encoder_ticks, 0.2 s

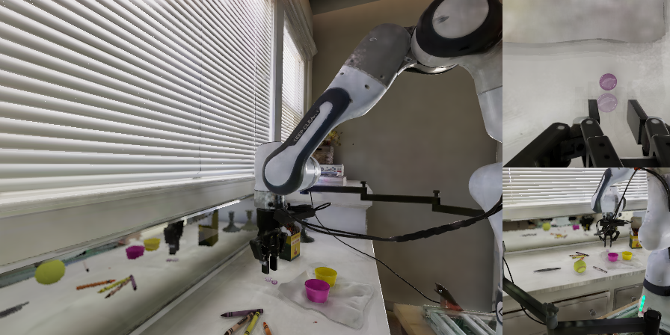R joints 6 14 -23 -132 9 144 11, 501 -158 42, -1 0 -100, 56 83 0, 31. Camera 425 517 330, 19 -98 -2, -98 -19 1
2115,2202,1785,551,2146,3683,2177,31

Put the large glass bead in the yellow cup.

2106,2237,1796,549,2169,3725,2159,32
